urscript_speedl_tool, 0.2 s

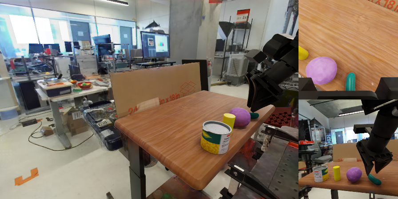R 352 192 460, -61 76 22, 31 -2 95, 38. Camera 240, 0 33 94, 100 1 0

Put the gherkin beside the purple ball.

speedl(in_tool([0.057, -0.025, -0.114, -0.23, 0.11, 0.22]), a=5)
rq_move(113)
